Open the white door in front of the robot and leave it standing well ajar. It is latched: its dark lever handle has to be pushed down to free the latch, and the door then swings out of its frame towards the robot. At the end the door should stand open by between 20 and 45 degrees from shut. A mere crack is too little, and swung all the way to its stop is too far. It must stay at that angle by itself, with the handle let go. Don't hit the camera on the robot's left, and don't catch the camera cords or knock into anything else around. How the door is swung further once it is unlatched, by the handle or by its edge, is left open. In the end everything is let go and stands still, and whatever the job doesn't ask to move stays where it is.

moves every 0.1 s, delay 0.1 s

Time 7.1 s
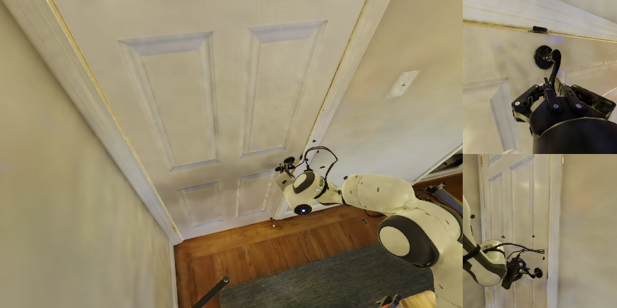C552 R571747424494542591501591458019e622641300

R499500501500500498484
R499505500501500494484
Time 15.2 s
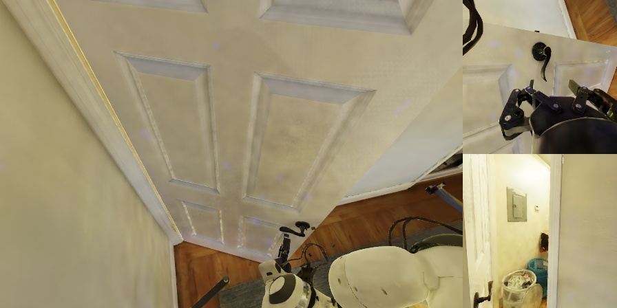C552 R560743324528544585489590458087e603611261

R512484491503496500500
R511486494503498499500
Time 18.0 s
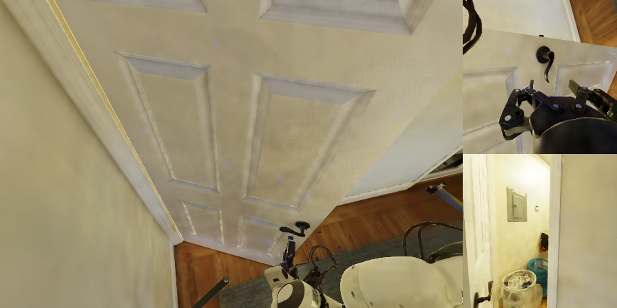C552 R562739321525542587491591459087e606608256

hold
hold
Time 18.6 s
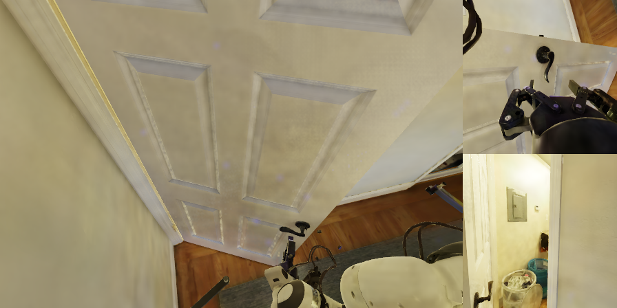C552 R562739321525542587491591459087e606608256

hold
hold
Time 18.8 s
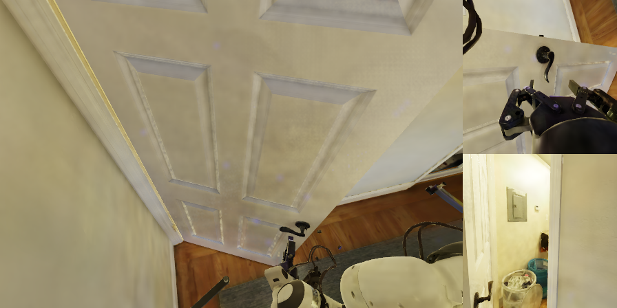C552 R562739321525542587491591459087e606608256

done
